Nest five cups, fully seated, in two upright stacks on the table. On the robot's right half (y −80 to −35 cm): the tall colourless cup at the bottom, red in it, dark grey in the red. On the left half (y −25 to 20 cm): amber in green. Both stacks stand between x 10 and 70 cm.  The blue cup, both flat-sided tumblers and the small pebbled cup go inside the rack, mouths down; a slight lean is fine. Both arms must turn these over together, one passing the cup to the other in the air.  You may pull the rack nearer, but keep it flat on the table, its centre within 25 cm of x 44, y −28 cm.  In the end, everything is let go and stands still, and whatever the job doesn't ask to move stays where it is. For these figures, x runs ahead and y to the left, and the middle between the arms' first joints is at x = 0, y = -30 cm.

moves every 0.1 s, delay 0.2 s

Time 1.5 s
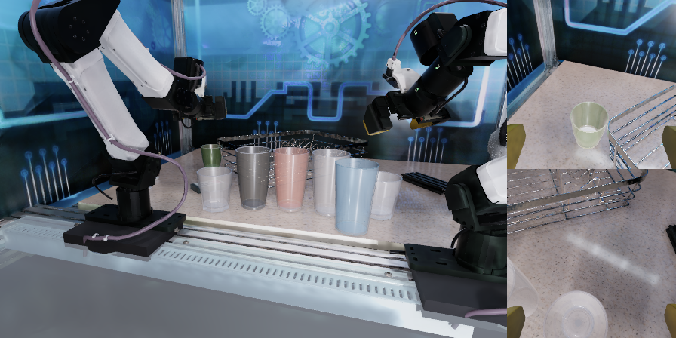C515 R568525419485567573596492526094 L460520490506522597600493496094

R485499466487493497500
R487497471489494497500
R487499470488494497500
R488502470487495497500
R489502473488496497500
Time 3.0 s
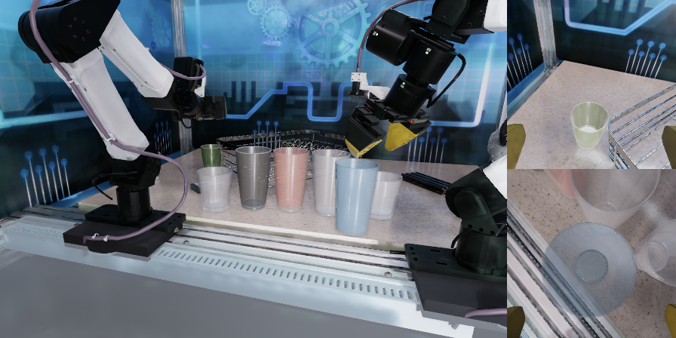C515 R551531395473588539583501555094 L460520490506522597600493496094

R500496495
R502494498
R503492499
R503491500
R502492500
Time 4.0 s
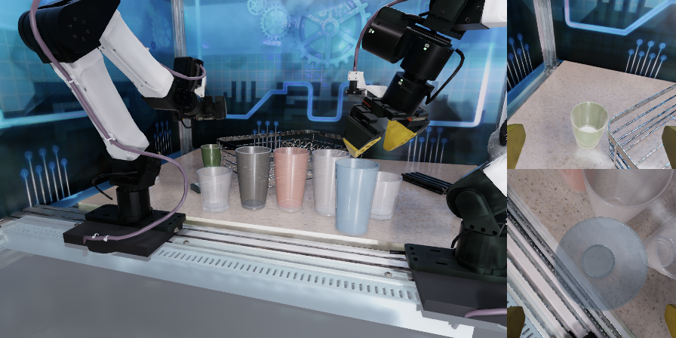C515 R550530393474590536583502556094 L460520490506522597600493496094

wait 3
R500505502
R501511503
R500519507
R498526509500500499500
R493529514
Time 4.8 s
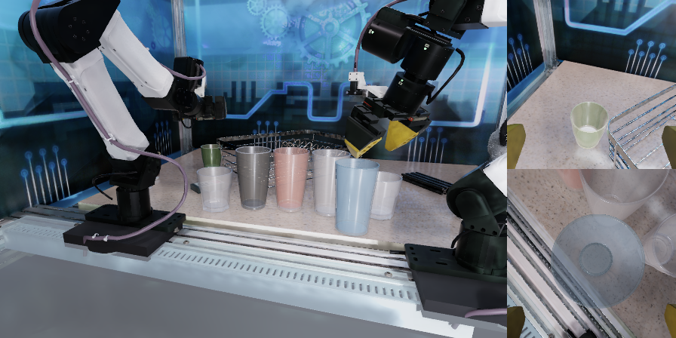C515 R550531393476590536584501555094 L460520490506522597600493496094

R487527518
R484524522502498502500
R483520523503498503500
R484514521503498503500
R486511518503498503500
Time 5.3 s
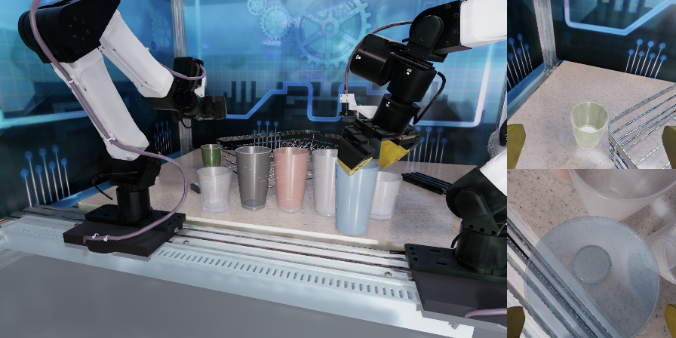C515 R549540397479592534584499554094 L460520490506522597600493496094

R491507512502498504500
R494506508502498503500
R496505504501498503500 L504499499498502497500
R497506501501497502500 L508498497496504494500
R497507501500497502500 L513495495494506491500
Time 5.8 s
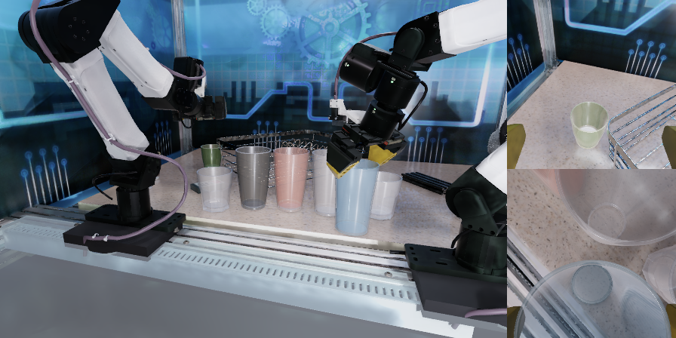C515 R546542402479591536585499553094 L460520490506522597600493496094

R497507501500498502500 L517488495494508487500
R498506500 L519482495495509485500
R498503500 L519482495495509484500
R499501500500499501460 L520485493493509484500
R499500500500499501460 L521486493493510484500
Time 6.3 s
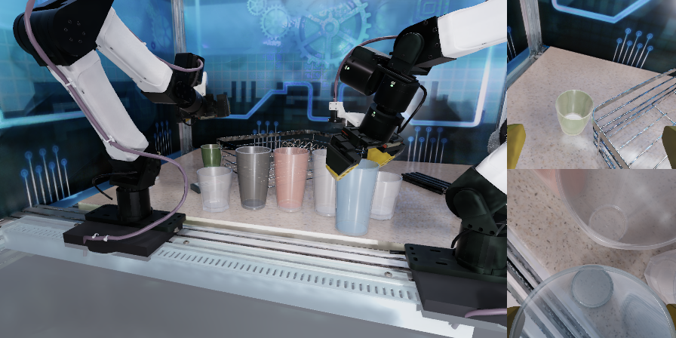C515 R545544402477591536584500555094 L465521488516530594598482489094

R500500500500500500460 L521484492493510483500
R500500500500500500460 L521484492493510483500
R500492500500500500460 L520483492493509483500
R500484500 L519482493493509484500
R500469499500501501490 L518481493494509484500
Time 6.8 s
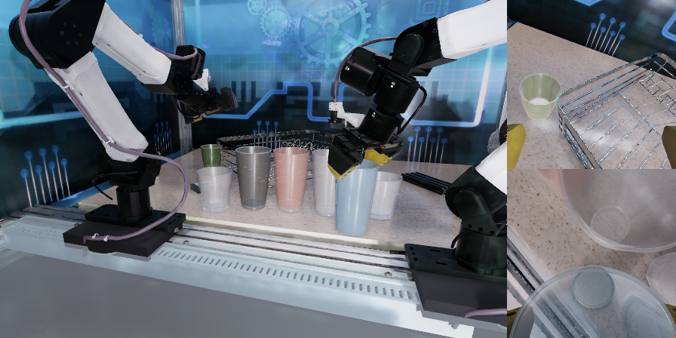C515 R545544403477591535583500555081 L472520485531536588592466482094

R500455498 L517481494494508484500
R500457499500501502490 L514482495496507487500
R499458494497503507490 L514482495496507487500
R500460488493505511490 L514482495496507487500
R500463487493506511490 L512482497497506489500
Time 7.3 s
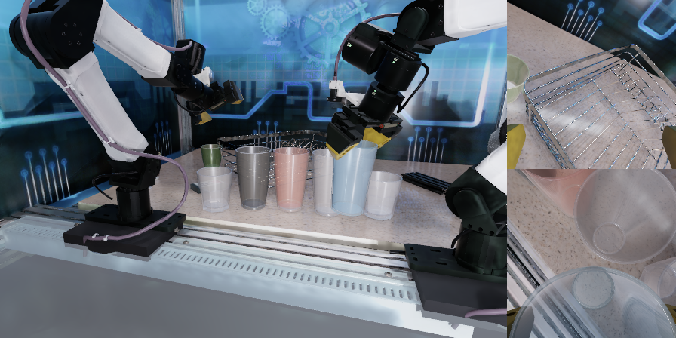C515 R544533404473589538583501556081 L477519483544539581584451478094

R496461489493507516490 L514482496496506488500
R494463489492508520490 L516482496495507487500
R493464494491510524490 L518483495493508485500
R490462498492510526490 L519483495493509485500
R488463504493509528490 L519484495492510484500
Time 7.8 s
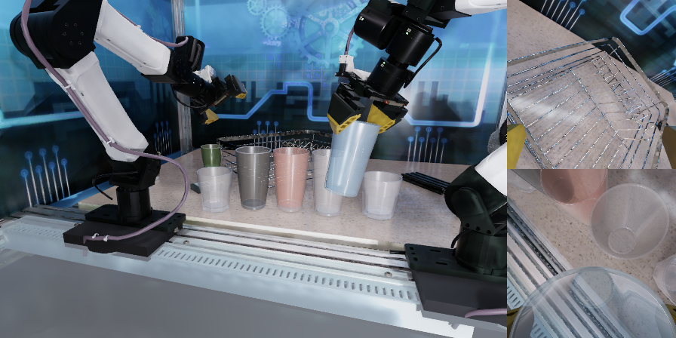C515 R543522403462586534585519548081 L482516480555539574575439476094

R486462508494509529490 L519484494492510484500
R486461516496509530490 L520483494493510484500
R485459522498509531490 L521480494493510484500
R487460529500509532490 L521478495494510483500
R489463534500509531490 L521474496496510483500
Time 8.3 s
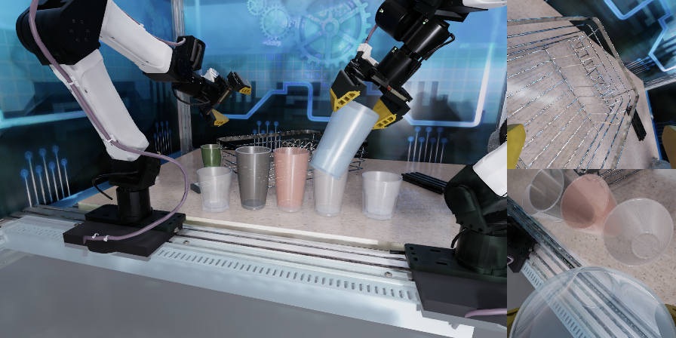C515 R542515406444576533583547531081 L488516477568538563562425478094

R491470539500508531490 L521474496496510482500
R492477541499508531490 L521473497497510482500
R493483543499508530490 L522472497497510482500
R493482545500508530490 L521472496497510482500
R494480548501509530490 L522472495497510482500
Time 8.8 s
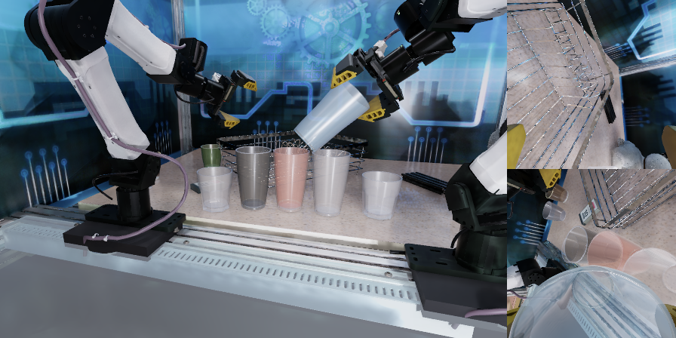C515 R543509420429556543567573516081 L495515474580534550547413484094

R496478549502509530490 L522473494497510482500
R498477549503510530490 L521475494497510482500
R499476548504510529490 L522477492496511482500
R500475548504510528490 L522479491495512483500
R500473545505509526490 L520483490495511484500
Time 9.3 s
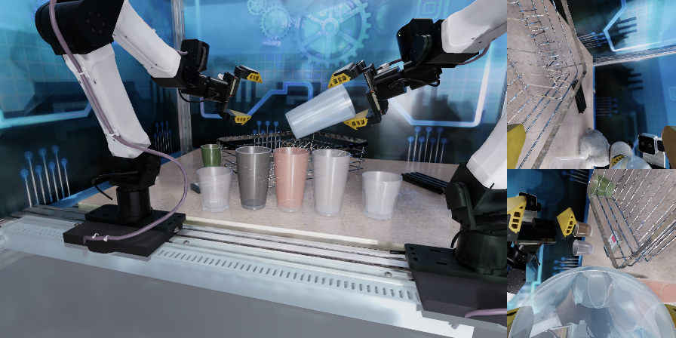C515 R544511439423533555540592501081 L501509473589521540527404489094

R500473534506506521490 L515486491497509487500
R501473528506506518490 L513487491498508489500
R502475524506505516490 L511488492499507490500
R502479524505505514490 L511489492499507491500
R503484522504505513490 L510492492499506492500
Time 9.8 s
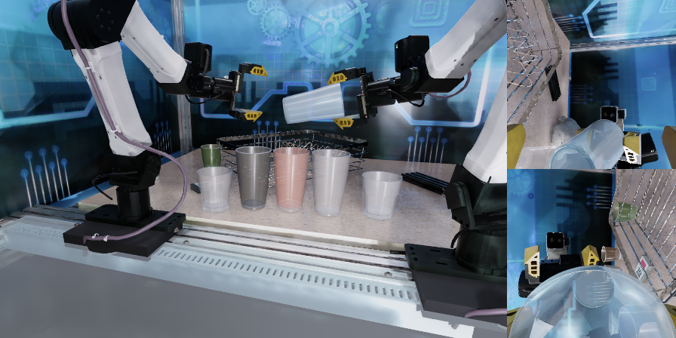C515 R544509451423517562519598497081 L506506472594512532514401495094

R503486519504506511490 L509492493499505493500
R503486514504505508490 L507494494500504495500
R503486513504505507490 L506494495500504495500
R503487513503505507490 L507495495500505495500
R503489515503505507490 L508496494499505494500
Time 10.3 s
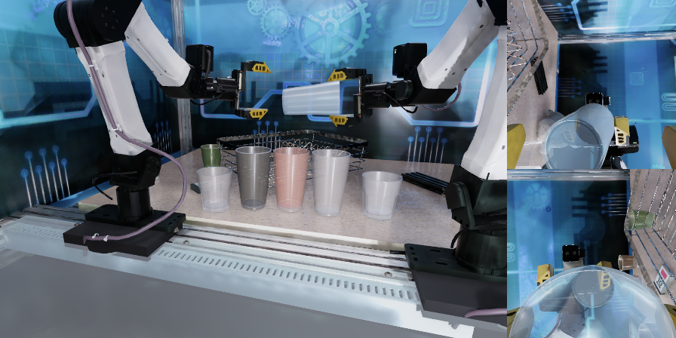C515 R544508456424508565508600497081 L509505470596506527507400498094

R503491516502505507490 L508496493499505494500
R502490513503504506490 L507495493500505495500
R502489510503503504490 L505495494501504496500
R501487507504503503490 L503495496501503497500
R501488507504503502490 L503496496501502498500
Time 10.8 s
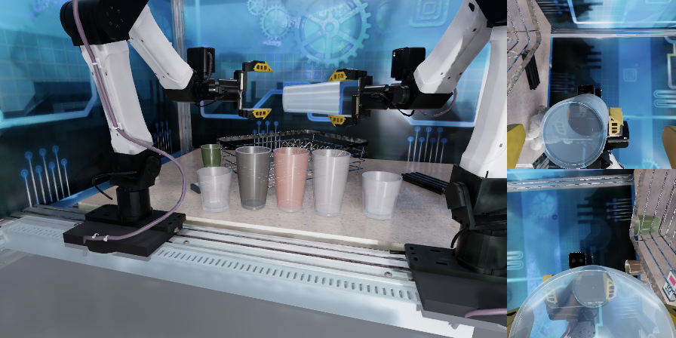C515 R545508459426504567502600496081 L510504470597503524503400500094

R501488507504503502490 L503498496501502498500
R501489506504502502490 L503498496502502498500
R501490506503502502490 L502499497
R501492505503501501490
R500493503
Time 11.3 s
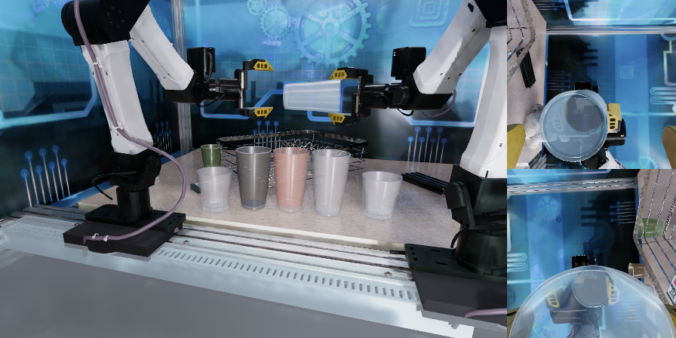C515 R546507460427502568501600497081 L511503469597500522501400500094

R500493502
R500494502
R500495501
R500497501
hold
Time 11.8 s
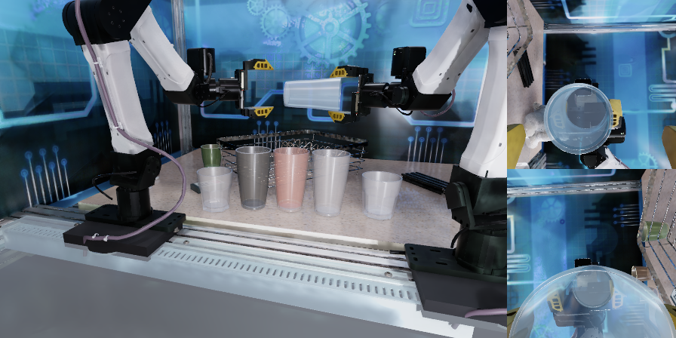C515 R546505461428500569500600499081 L511503468598499522500400499094

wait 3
L503501500
L507502499
L511503498
L513503499500500500500
L513501501
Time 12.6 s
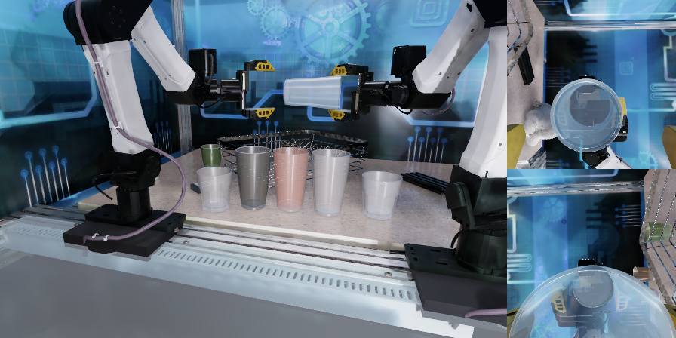C515 R546505461428500569500600500081 L513504467598500520500400500094

L512499504501497499500
L513495505502496498500
L513492507503496498500
L514490508503495498500
L514488510503495497500
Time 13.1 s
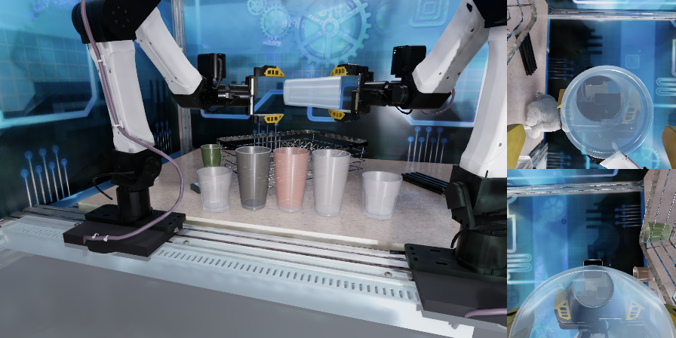C515 R546505461428500569500600500081 L519508463599502515502400502094

L513485511504495497500
L511484512504495497500
L507485511504495497500
L507485511504495497500
L508485512503495497500
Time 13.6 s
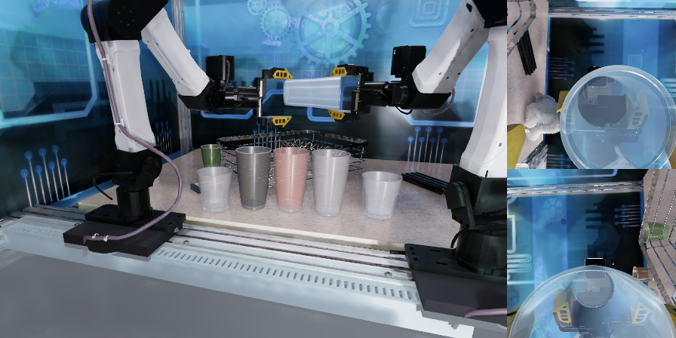C515 R546505462428500569500600500081 L523509463599502515502400503094

L510485512503496498500
L509486512503496498500
L505486511503496498500
L503488511503496498500
L502488510503496498500
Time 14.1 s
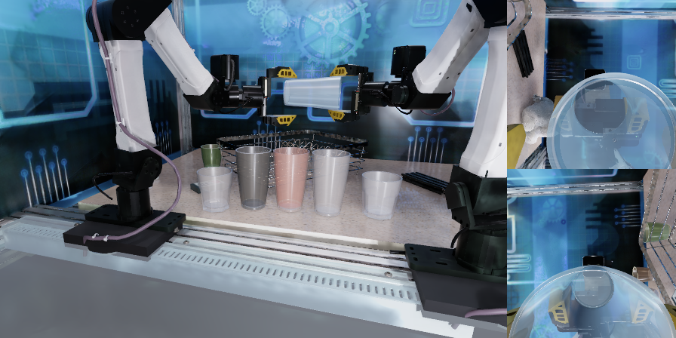C515 R546505462428500569500600500081 L526508464599502516501400502094

L502488510503496498500
L501487510503496498500
L501487510503496498500
L501489508503497498500
L500494505501497499500
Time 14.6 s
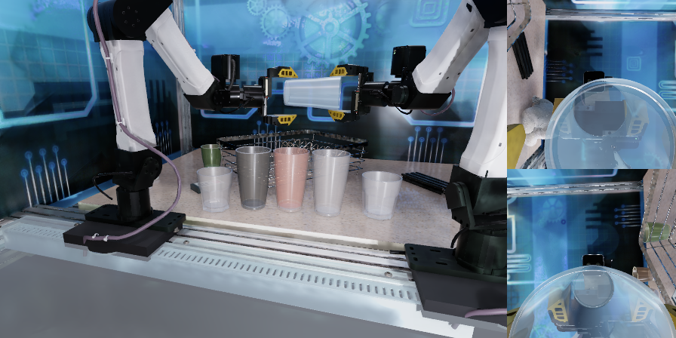C515 R546505462428500569500600500081 L527507465599501517501400501094

L500499503501498500460
L500500501500499500460
L500500500500500500460
L500499500500500500460
L500499500500500500460
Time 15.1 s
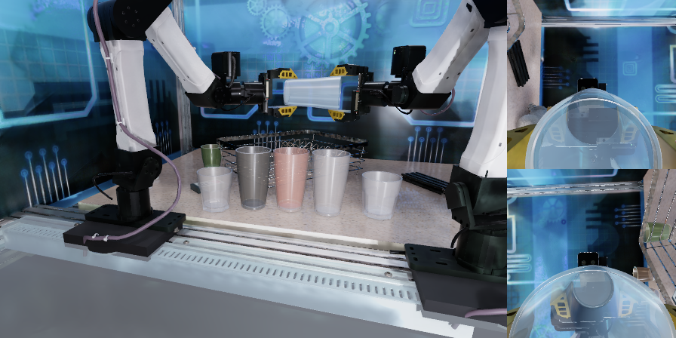C515 R546505462428500569500600500081 L527505466598500520500400500069

L500499500500500500460
hold
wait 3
R500500500500500500514
R500500500500500500514
R500500499500500500512
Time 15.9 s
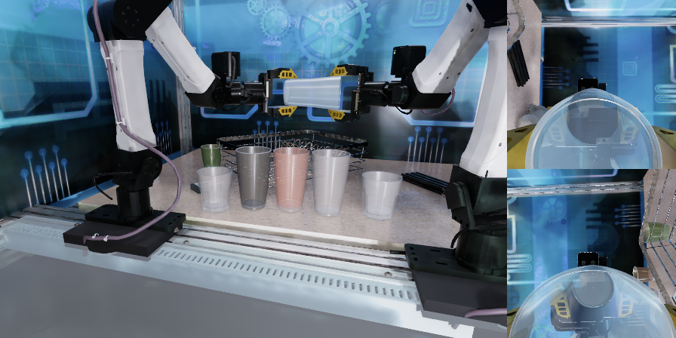C515 R546505462428500569500600500081 L527505466598500520500400500069

R500502499
R500502499
R500502499
R500502499
R500502499
R505502497 L497499500
R511502496 L494499501
R518502493 L491499502
R524502490 L489500501
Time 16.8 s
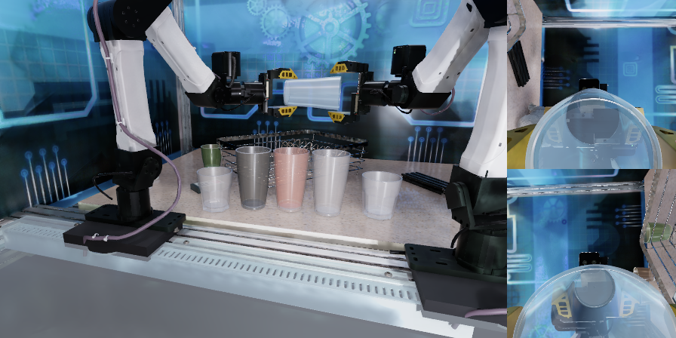C515 R546504462428500569500600500093 L527505467598500520500400500069

R531503485 L481500504502501501490
R534504479499498498500 L475500506502502502490
R526504481499497498500 L477500502502503502490
R521509476499494493500 L478499502505505508490
R517517472498491487500 L480498503509507513490
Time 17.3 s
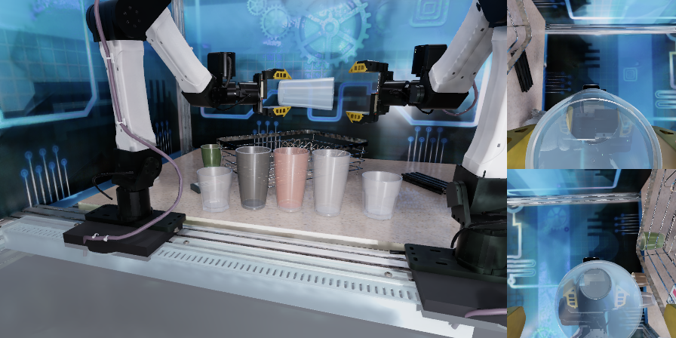C515 R561503460431499572500600501093 L521506472597501523501400501069

R513523470498490483500 L483497508511507518490
R509524471498490482500 L487497509513508520490
R501521473499489481500 L493503506512509522490
R499519474500489481500 L494510504510509524490
R499520473500489480500 L495516506509508526490
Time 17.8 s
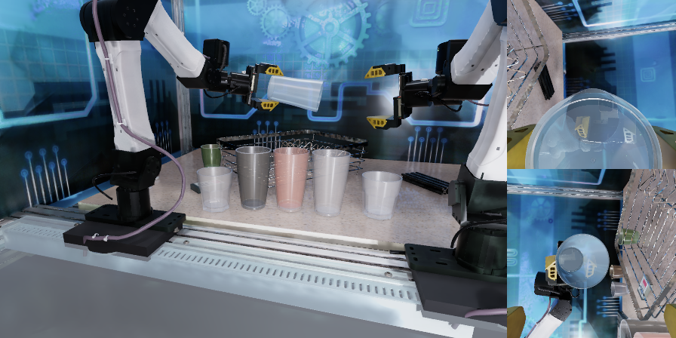C515 R567509452427513567518598501093 L517502479596516522519403486069

R499521472499489479500 L496523509507507527490
R498522470499489479500 L495528511506506528490
R498523469499489478500 L494530512506505529490
R499524469499490478500 L494527511507505529490
R501524469499491477500 L494525511508505529490
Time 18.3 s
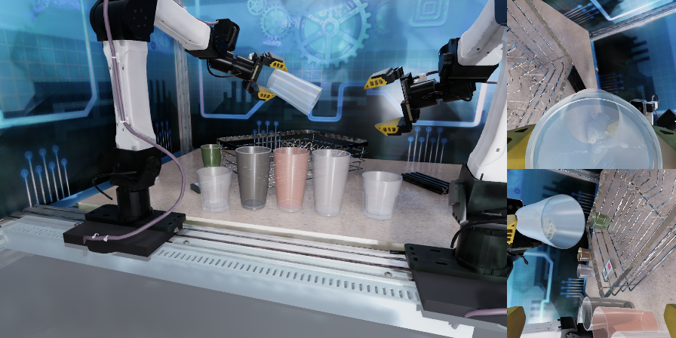C515 R567514445425530559541591506093 L518500485590538520543415469069

R501522470499491477500 L494524510508505529490
R501520470499491477500 L495523508507506529490
R501519471499491477500 L495523508507506529490
R501519471500490477500 L494523509507505528490
R501519471499490477500 L493523510507505529490
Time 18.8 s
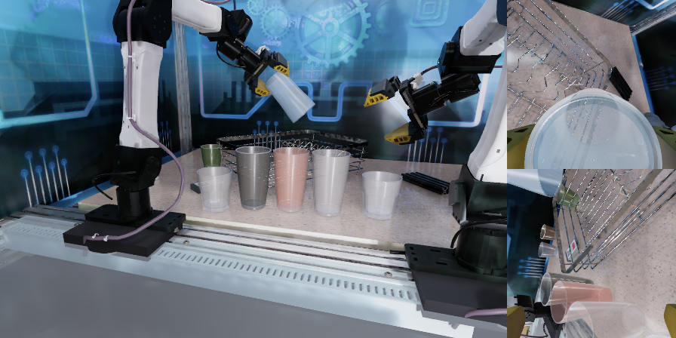C515 R568522438430548553562578511093 L518501493577558526563436456069

R500519470499489477500 L493522510507505529490
R500520470498490477500 L492521512507504529490
R500521469498490477500 L491522511507504529490
R500524468497490477500 L490524511506504529490
R501528467496491478500 L490525512506504530490
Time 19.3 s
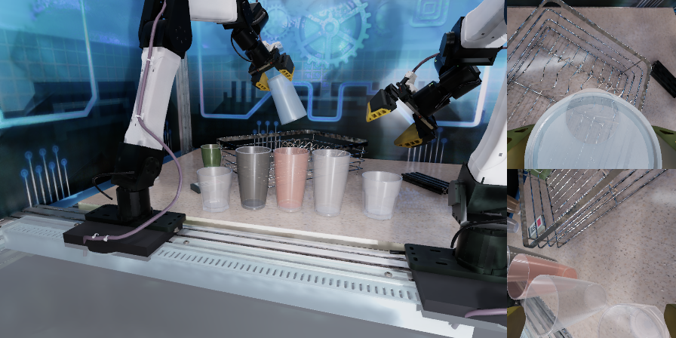C515 R569526430443566549581554521093 L519501500557574535576468444069

R502531466495491478500 L489534510505503528490
R503531466495492477500 L489542508504503526490
R503529467495492477500 L488552503500502520490
R504527469495493478500 L491557502498501514490
R505524474494495483500 L493550502497501509490
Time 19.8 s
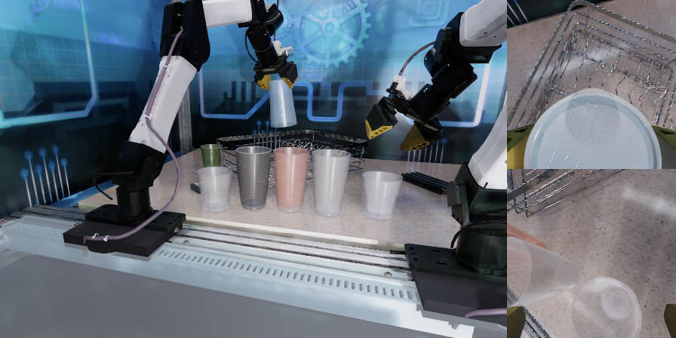C515 R569532423457578546590532531093 L519506505540581542579493439069

R506523476494496485500 L497533503500501504490
R506522477494496487500 L502516506503501500490
R504521477494496488500 L502516504
R504518478495496489500 L500515502
R504517480494497491500 L499512500
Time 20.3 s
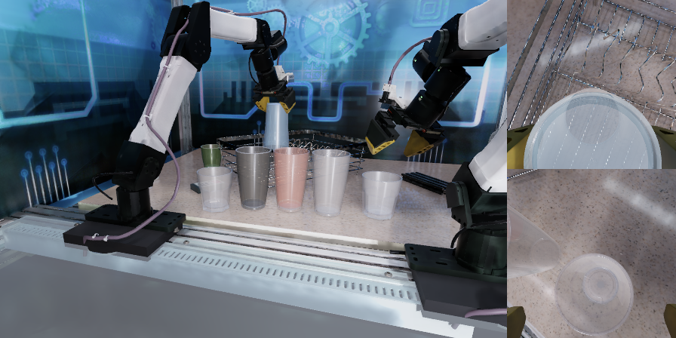C515 R570537418470585544592514536093 L517523506531587538579499438069

R504517480494498492500 L499507499
R503517481494498492500 L499504499
R502517480494497492500 L498504499
R502516481494497492500 L498504498
R503516481494498493500 L498503498
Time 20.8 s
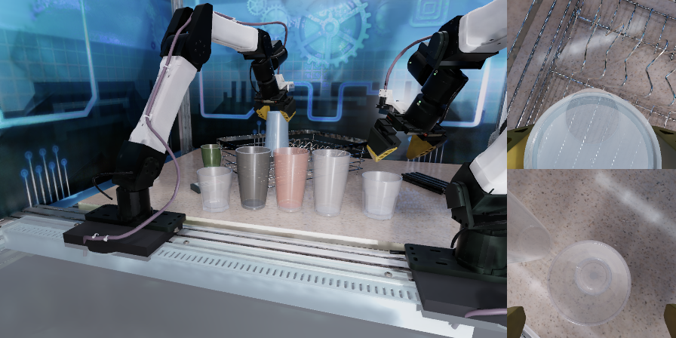C515 R570539416477587543592505539093 L518529506530587538579500438069

R503515483494499494500 L497499497
R503514484494499496500 L497496497
R503512485494499497500 L497494497
R503512485494499498500 L497494496
R502512485494499498500 L496494496
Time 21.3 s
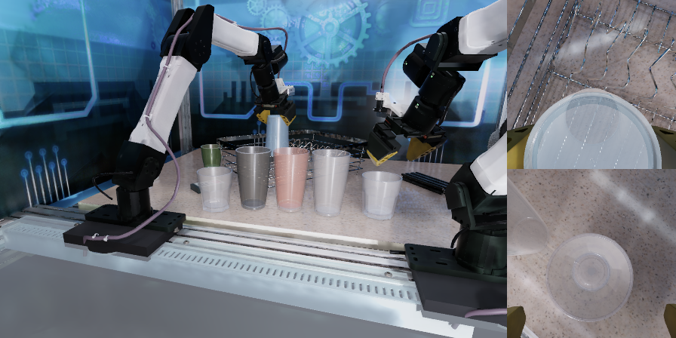C515 R570540415480588543591501541093 L518532507531587538579500438069

R502512485494499498500 L497494496
R502510487494500498500 L498493498
R501506492496500499500 L499495500
R500503496
R500502498 L500503500
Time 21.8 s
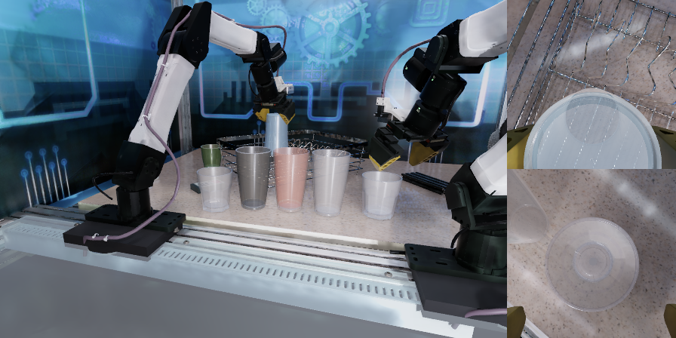C515 R571542411481590539591501541093 L517530506531586540578500438069

L500503500
L500503500
L500503500
L500503500
L500503500
L500503500
L500503500
L500503500
L500503500
L500503500
L500503500
L500503500
L500502500
L500503500
L500502500
R499505503 L500502500
R498511504 L500502500
R496518509 L498505498
R494521515502500500500 L497508496
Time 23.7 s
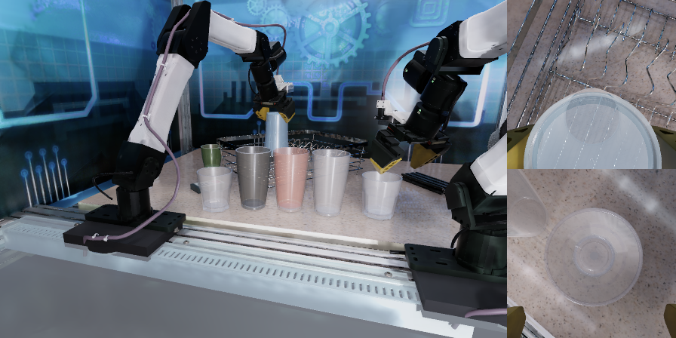C515 R571544410481591537591502541093 L517530506532586540578500438069

R493521522503500500500 L497511495
R492520527504502500500 L498506497
R491514530505503501500 L500499500503500498490
R491510530505503501500 L501497501503500497490
R492506527505503501500 L500499500502500498490
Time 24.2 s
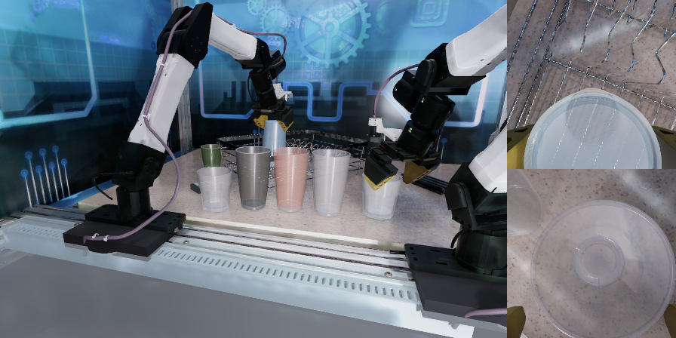C515 R569553413482592535590501544093 L516536504529588537578500438069

R494504524504503501500 L500501499
R496501518503503501500
R497499514503503501500 L499500498
R498496512503503501500 L498500497
R498496511503503502500 L498500497
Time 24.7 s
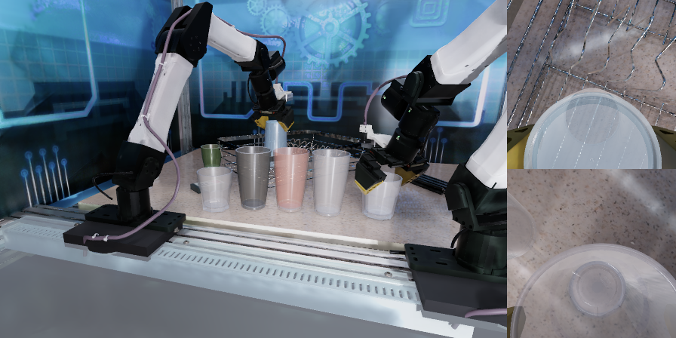C515 R567557418482592536590500544093 L517536505531586539578500438069

R499497510502503502500 L498500497
R498497509502503501500 L498500497
R499497508502502501500 L498500497499500500517
R499496507 L498500497499500500517
R499496506 L498500497499500500515
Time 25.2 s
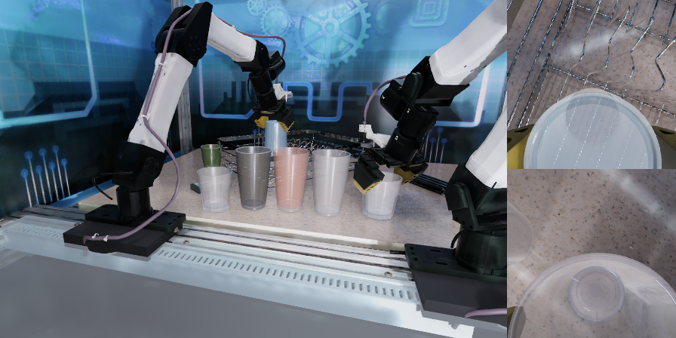C515 R567557419482591537591501542093 L517536505531586540578500438069

R499496504 L499497498
R500497503 L500495499
R500498502 L500495499
R500499501500500500460 L500495499
R500499500500500500460 L500495499
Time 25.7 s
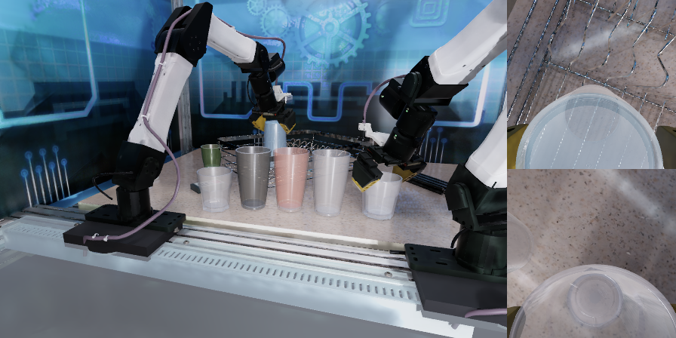C515 R566556421482590539591500541093 L516538504531587539578500438084

R500500500500500500460 L500496499
R500500499500500500460
R500500499500500500460
L499495499
L498489498
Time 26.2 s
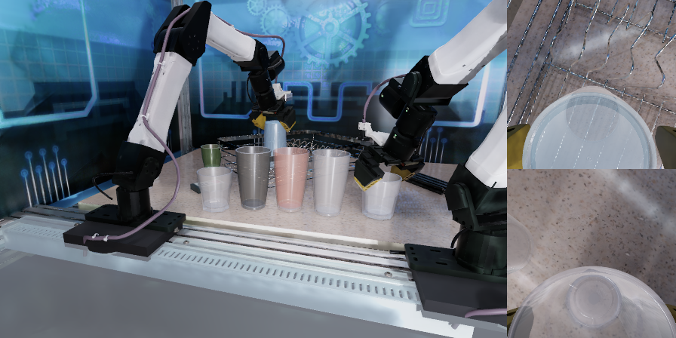C515 R566556421482590539591500541082 L516536504531586540578500438084

R500493499 L498479497
R500485499 L498469498
R500470500 L497454496501499498500
R501459500500500501490 L495446492500499497500
R504455504499502507490 L495452488496498492500
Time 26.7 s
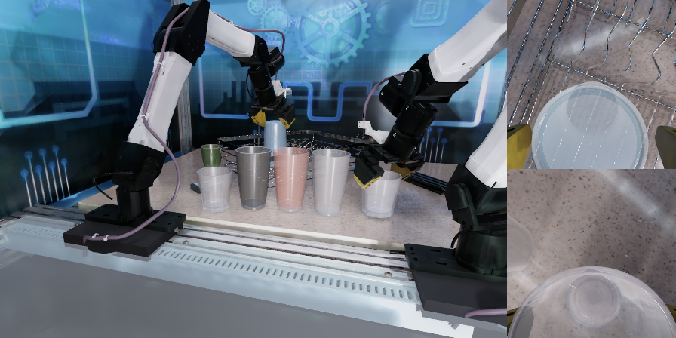C515 R566553422482590539591500541082 L516530503531587539578500438084

R506458507497504512490 L496463484493497488500
R506471503495504512490 L498480483491498488500
R500480507494503517460 L499488485489497486505
R494487511492502521460 L500493485487496483505
R492487518493504526460 L502497484486496480505
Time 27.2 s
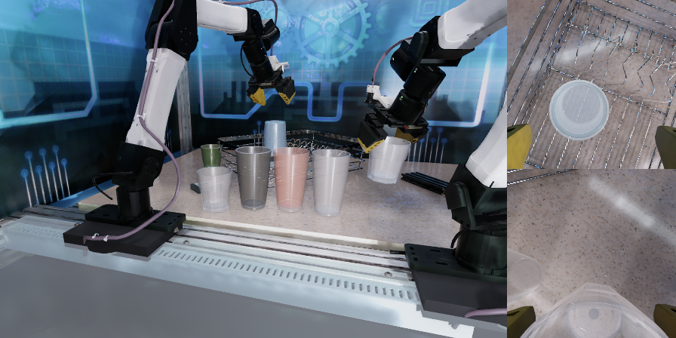C515 R569535430477586545593506536079 L515514499541583538578490439086

R489484523495505528490 L505496484486496478500
R485482523497506529490 L509492488488496475500
R483481524498506530490 L512489491490496474500
R481479525499507531490 L512487492490496473500
R480477526500507531490 L513486493491496473500
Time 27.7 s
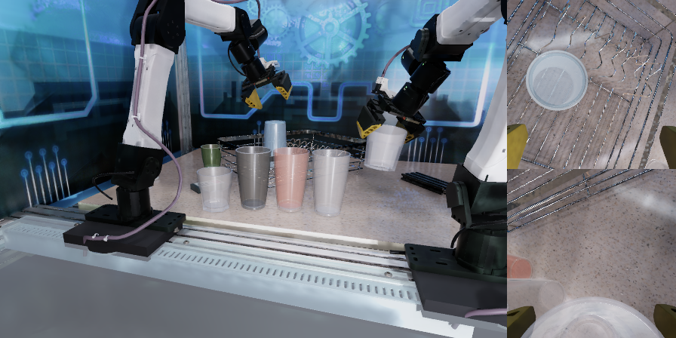C515 R568532439458580543591534525079 L513515491555579526577463448091

R478474526501507531490 L513485493491496472500
R476473525501507531490 L513484493491497472500
R476472524501508532490 L512483493491497472500
R476471524501508532490 L512482494492497472500
R475472522501507532490 L512482493492497472500
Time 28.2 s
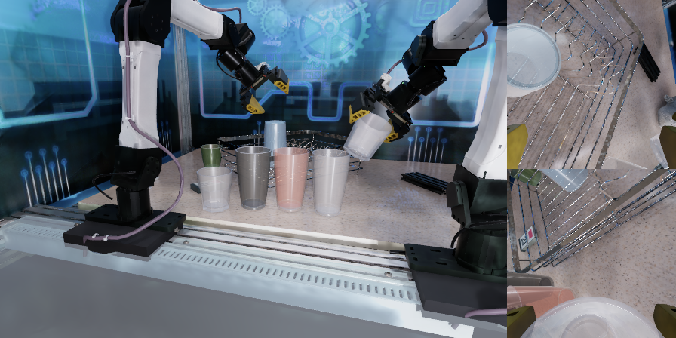C515 R563527447442567547580558515079 L514514485571567520569439460091

R474476520500506532490 L511480493492497472500
R472481517499505532490 L511479494493497472500
R472482516498505532490 L510477494493497472500
R473479517499505531490 L509476494493497472500
R474476518500505531490 L508475494493497472500
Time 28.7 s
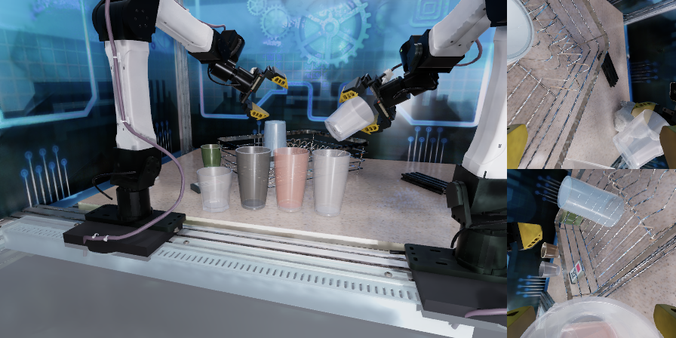C515 R556518456432545557558581506079 L516513479586549517552418475091

R475474518501505531490 L507475494494497472500
R478475516502505529490 L506475494495498474500
R484479511502503522490 L506475497497499479500
R488480509503503519490 L506475497499499481500
R490482509503504516490 L505476496500500482500
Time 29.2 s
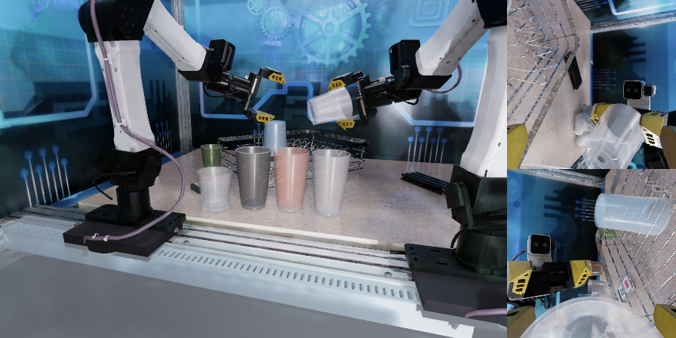C515 R547512463426521564526597498079 L517511475595526519528404492091

R491488508502504514490 L503481494499500484500
R492492506502504512490 L504483495500500486500
R495494505502504510490 L504483495501501488500
R496495505502503509490 L504483494501501488500
R496494505502503509490 L504485494501500488500
